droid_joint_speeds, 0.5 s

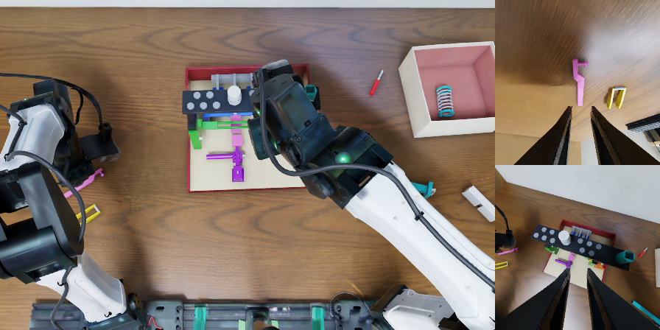R joints 43 84 83 -47 15 18, 325 -11 276, 65 24 -72, 35 -94 0, 24. L joints 18 108 72 -59 -14 73, 284 392 52, -16 20 -97, -81 -58 1, 26. Camera 24 27 900, 32 0 -95, 0 -100 0

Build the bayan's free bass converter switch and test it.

[0.00, 0.00, 0.00, 0.00, 0.00, 0.00, 0.74, 0.02, 0.03, -0.08, 0.12, 0.00, 0.02, 0.71]
